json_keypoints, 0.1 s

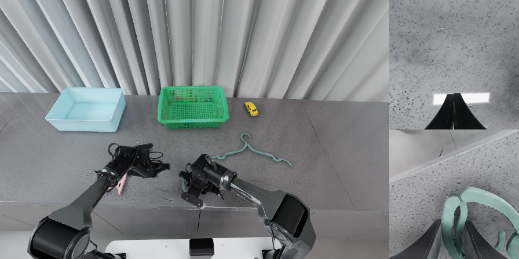R 249 -17 35, 8 3 -100, 44 90 7, 22. L 297 158 70, 16 -22 -96, 7 -97 23, 0. Camera -47 16 788, 63 -3 -78, -2 -100 2
{"right": {"points": [239.6, -20.7, 154.3, 239.6, -35.2, 33.4, 258.0, 2.1, 36.1]}, "left": {"points": [278.0, 184.0, 186.1, 297.7, 148.4, 72.8, 296.4, 167.8, 68.2]}}

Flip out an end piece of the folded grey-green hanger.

{"right": {"points": [235.6, -3.1, 138.6, 238.8, -10.5, 18.5, 245.1, 8.5, 19.1]}, "left": {"points": [305.6, 120.3, 173.9, 311.0, 72.7, 63.5, 302.8, 89.9, 57.4]}}
